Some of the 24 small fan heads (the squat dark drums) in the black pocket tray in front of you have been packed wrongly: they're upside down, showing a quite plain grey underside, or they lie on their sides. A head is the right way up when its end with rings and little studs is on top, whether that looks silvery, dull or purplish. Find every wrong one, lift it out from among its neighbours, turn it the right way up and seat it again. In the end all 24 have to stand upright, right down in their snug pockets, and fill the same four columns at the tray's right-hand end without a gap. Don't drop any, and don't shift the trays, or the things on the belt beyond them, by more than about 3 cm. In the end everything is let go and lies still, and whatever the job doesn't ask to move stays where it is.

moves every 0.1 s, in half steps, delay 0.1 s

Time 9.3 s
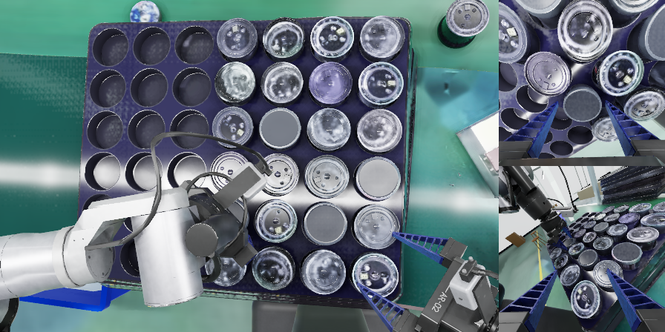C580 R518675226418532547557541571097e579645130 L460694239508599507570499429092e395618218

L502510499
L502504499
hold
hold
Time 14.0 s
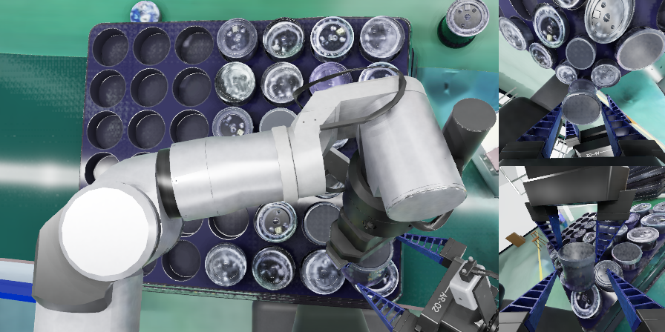C580 R518675226418532547557541571097e579645130 L515671229495591460577529557069e456599242

L517498496495482504490
L515498496497486503490
L512500498498492501490
L509498498497496500490
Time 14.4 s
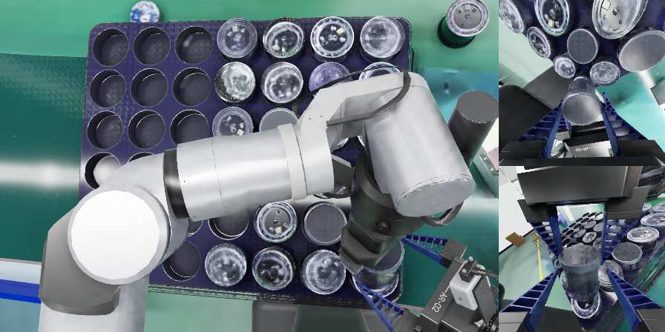C580 R518675226418532547557541571097e579645130 L518671228497590457569533565069e458598241

L510496497
L512496495498496501490e509488498
L510494494e510484497
L506498500
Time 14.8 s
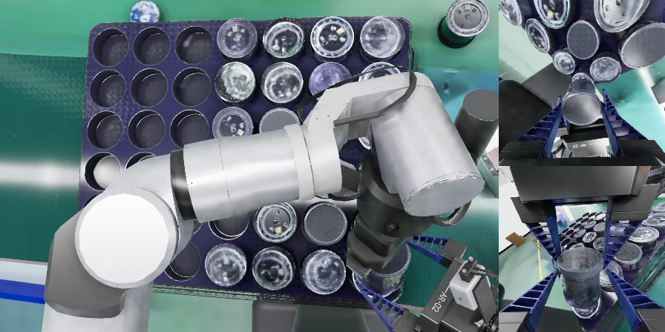C580 R518675226418532547557541571097e579645130 L520670227498590456567534566069e460598241

hold
hold
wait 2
R498496501
R500492503
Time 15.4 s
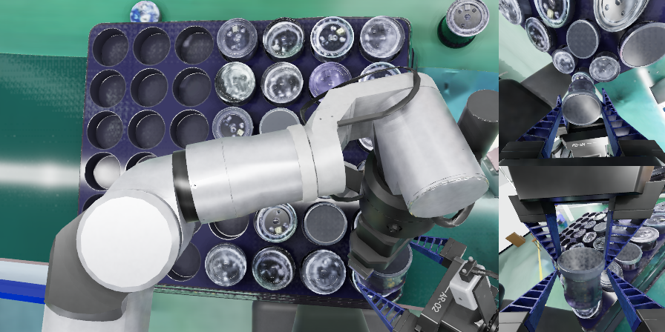C580 R518675226418532547557541571097e579645130 L521670227498590456567534566069e460597241

R500492503
hold
hold
hold
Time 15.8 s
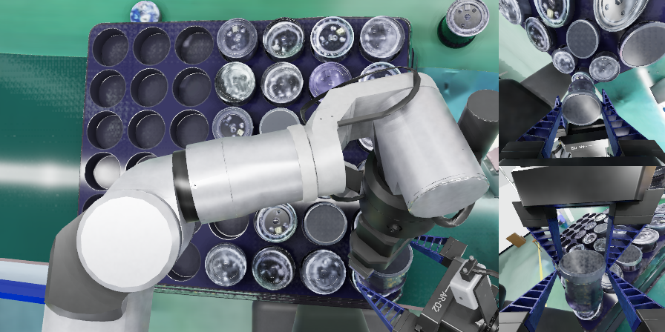C580 R517674227418531547557541571097e579646130 L521670227498590456567534566069e460597241

hold
R501500502500500500460
R500500500500500500460
R500502500498500501468
R500502500498500501487
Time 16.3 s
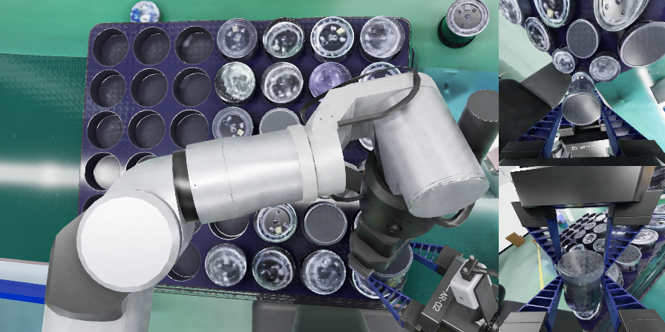C580 R518674227418532547557541572063e580646130 L521670227498590456567534566069e460597241

R499500498498500501489
R499500498498500501489
R499500498500500500489
L500500500500498500519
L500500500500498500519
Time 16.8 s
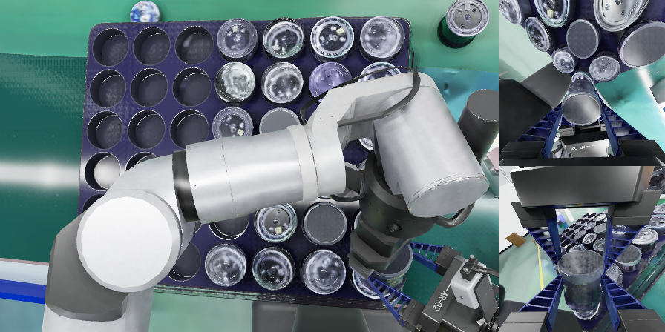C580 R518674227418532547557541571063e580646130 L521670227498590456567534566071e460597241

L498500501500500500514
hold
hold
hold
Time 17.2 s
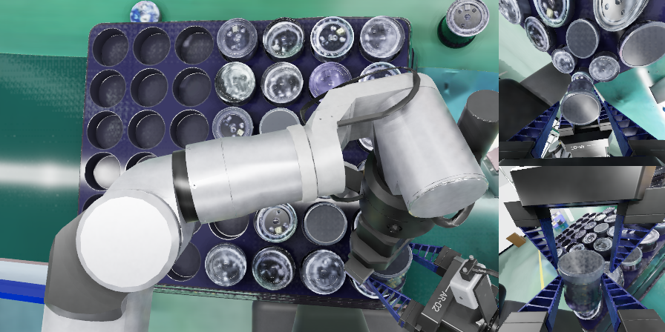C580 R517674226418532547557541571063e580646130 L521670227498590456567534566087e460596241

hold
L491458511
L483418520
L490440516
L498484504
hold
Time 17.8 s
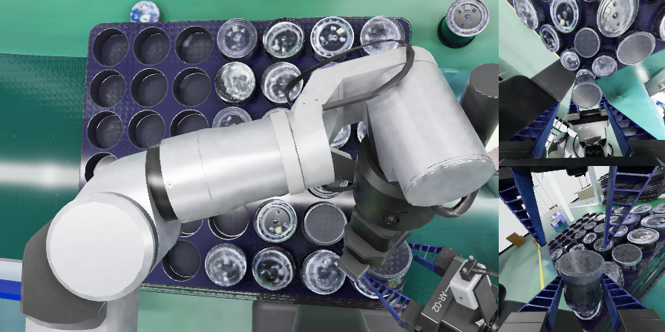C580 R517674226418532547557541571063e580646130 L519659230499590456567534566087e458591241

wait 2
R500500500473510515490 L502500499503498497500
R500500500448520528490 L502500499506496495500
R501500502434526537490 L500500500509494492500
R503502500424528543490 L500500500509492489500
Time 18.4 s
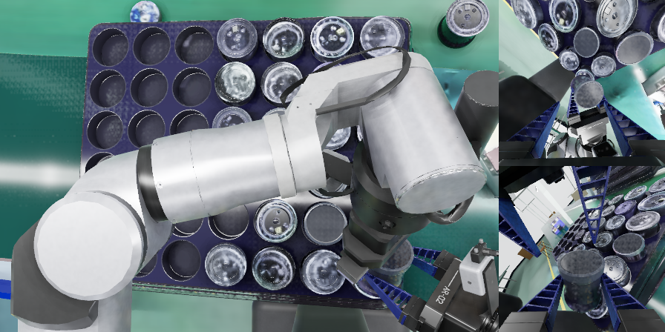C580 R517674226418532548555566551063e580646131 L519660229501591459566530569087e455590241

R503502500422528545490 L502500499509492489500
R501502502423530542490 L502500499509492489500
R500502500423530542490 L502500499509494489500
R500500500422530545490 L502500499509494489500
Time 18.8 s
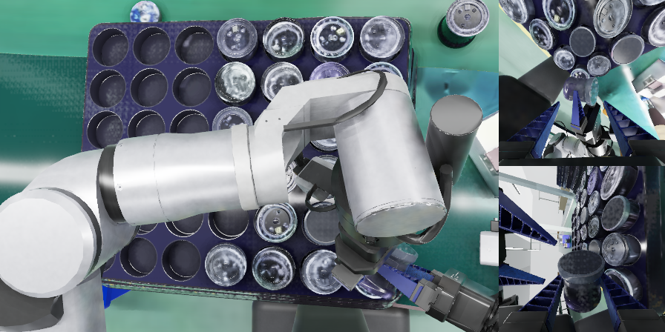C580 R517673226418533547533594491063e581647133 L519660230510593465563521574087e448588242

R500502500422530545490 L503500497509492489500
R502502499422528545490 L500500497509492489500
R500502497421528543490e515488496 L500500497511494491500
R502504499421530543490e515486493 L502498499511492491500
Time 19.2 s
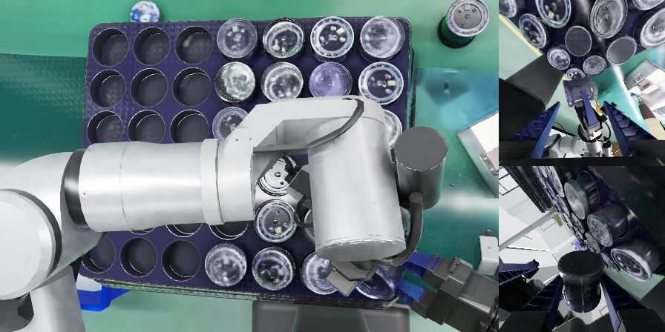C580 R517672227418533546499580441063e581647132 L519660230518594472561512579087e441587242

R500504497421530543490 L502498499509492489500
R500504497421530543490 L500500497509494489500
R499502498431526540490 L500500497508494491500
R499502498439522536490 L500500497506494492500
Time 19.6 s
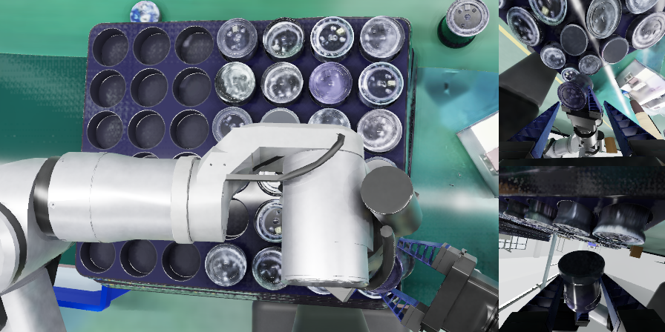C580 R517672228417533546459521411063e583644131 L519659230526595481556501583087e435585241

R500502497466512518490 L500500497505496496500
R500502497493502504490 L499502496
hold
hold
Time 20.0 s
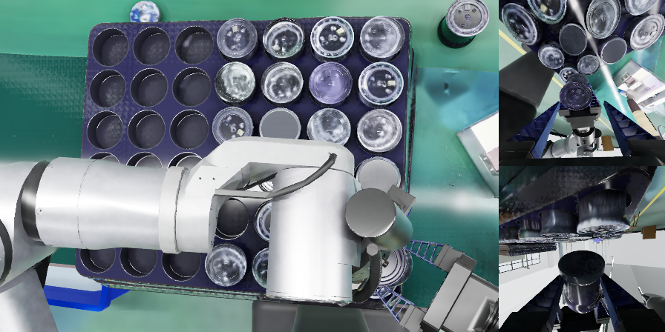C580 R518673228417533545451497413063e584643130 L519660230528595484554498584087e433585240

hold
hold
hold
L498510491
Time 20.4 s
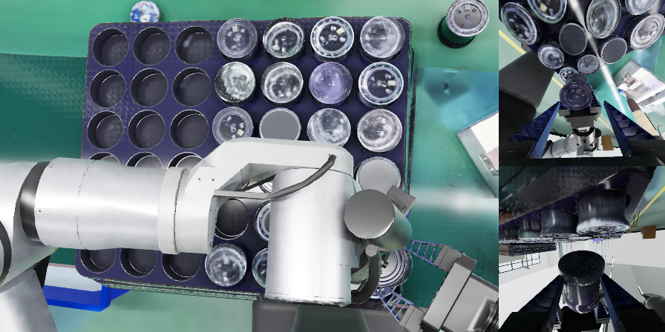C580 R518673227417533545451497413063e584643130 L519660230529594484554498584087e433585240

L497520484
L497524481
L498516488
L499512490
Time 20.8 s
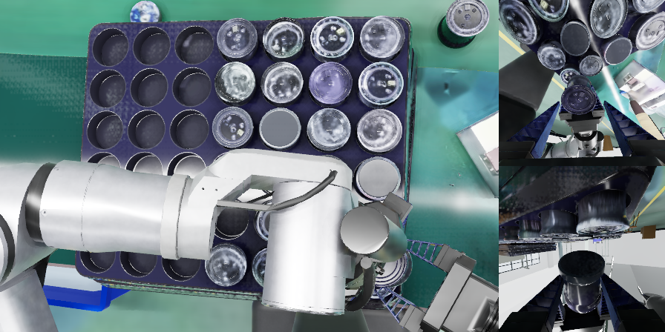C580 R517673227417533545451497413063e584643130 L519663228529595485554497584087e433586240

L502514493
L504514492
L503512495
L503512495
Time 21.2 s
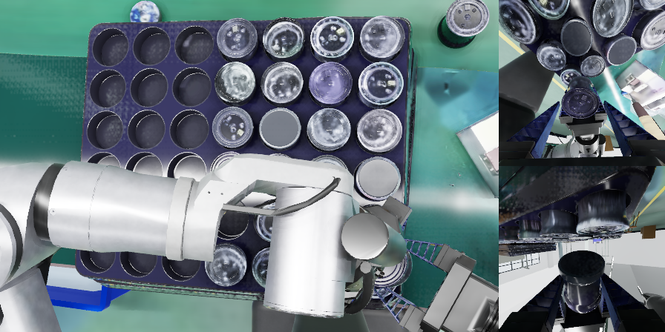C580 R517673227417533545451497413063e584643130 L519665227529595485554497584087e433587241

L503512495
L502510493
L500506494
L500504497
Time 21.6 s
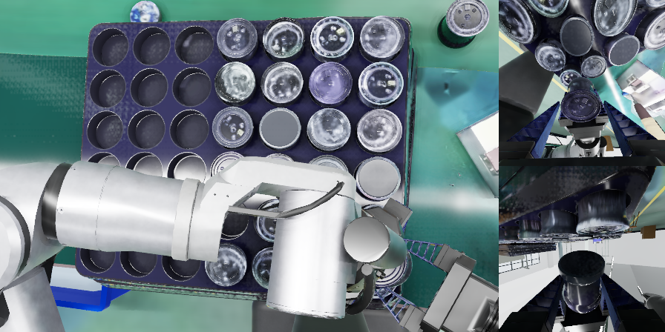C580 R517673227417533545451497413063e584643130 L520667226529595485554497584087e434587241

hold
hold
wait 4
L500500500500500500467
L500500500500500500467
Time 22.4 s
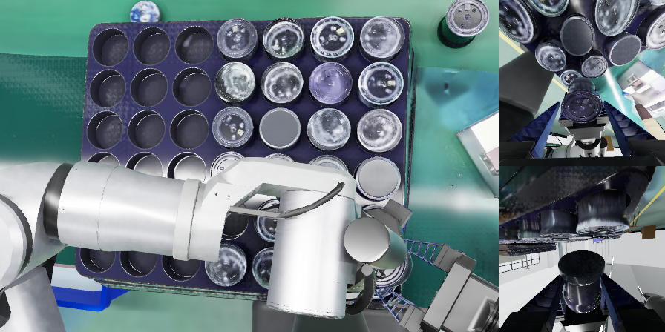C580 R517673227417533545451497413063e584643130 L520668226529594484554497584081e434588241

L500500500500500500480
L500500500500500500484
L500500500500500500484
L500500500500500500484
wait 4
R500500500500500500535
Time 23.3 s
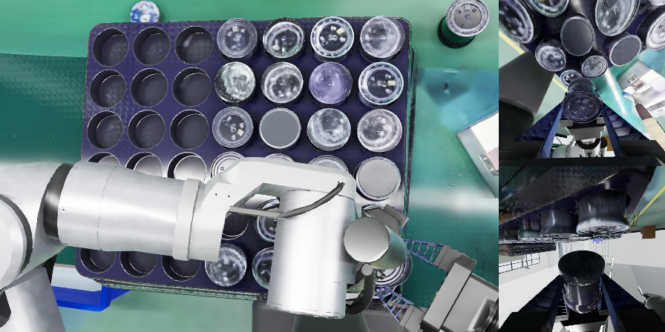C580 R518673227417533545451497413063e584643130 L520668226529594484554498584072e434588241

R500500500500500500535
R500500500500500500524
R500500500500500500505
hold
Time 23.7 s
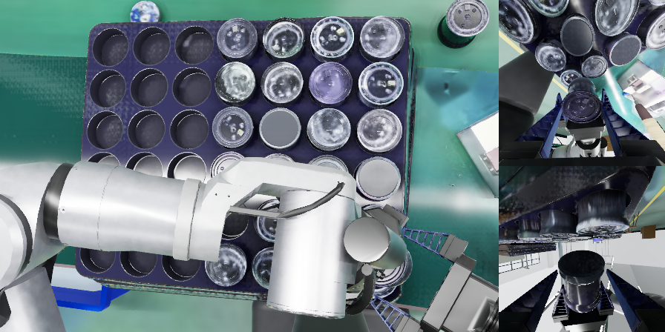C580 R517673227417533545451497413096e584643130 L520668226529594484554497584072e433588241

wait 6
L482504507
L463508515501502502490
L443506519505504506490
L432504518507508512490
